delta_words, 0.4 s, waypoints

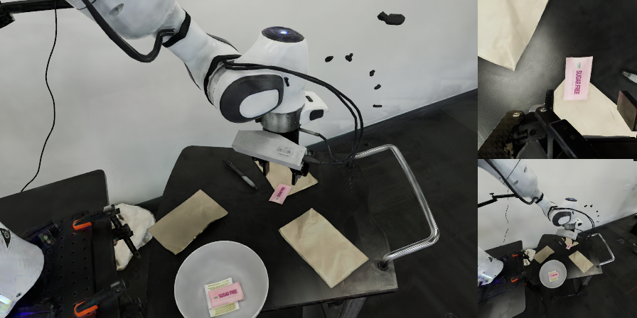R 57 563 525, 1 100 2, -88 0 47, 67. Camera 632, -5 69 72, 100 7 0

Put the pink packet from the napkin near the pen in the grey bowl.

R left 6 down 36 near 9 tipnear 1 close 1
